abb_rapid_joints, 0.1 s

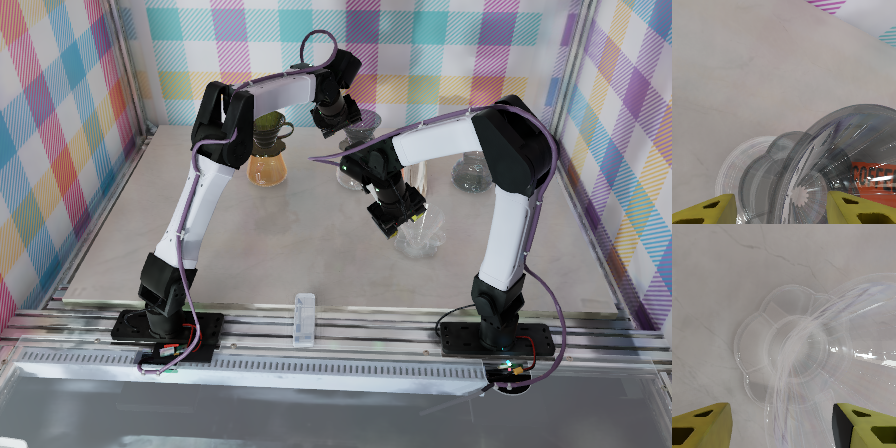R joints 50 91 59 -53 26 16, 240 -139 82, 38 -24 -89, 45 -79 40, 42. L joints -35 130 121 -41 -15 -52, 510 0 160, 65 -14 -75, 25 -89 38, 41. Camera -695 -44 843, 77 4 -63, 5 -100 0
T_ROB_R: MoveAbsJ [49.8,90.7,58.6,-52.9,26.5,16.2], vmax, fine, tool0;
T_ROB_R: g_MoveTo 42.4;
T_ROB_L: MoveAbsJ [-35.4,129.8,121.2,-41.5,-15.2,-52.3], vmax, fine, tool0;
T_ROB_L: g_MoveTo 41.1;

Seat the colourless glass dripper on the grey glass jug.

T_ROB_R: MoveAbsJ [49.2,91.7,58.5,-50.2,26.0,14.6], vmax, fine, tool0;
T_ROB_R: g_MoveTo 41.9;
T_ROB_L: MoveAbsJ [-35.3,127.4,120.8,-42.7,-15.4,-52.1], vmax, fine, tool0;
T_ROB_L: g_MoveTo 42.1;
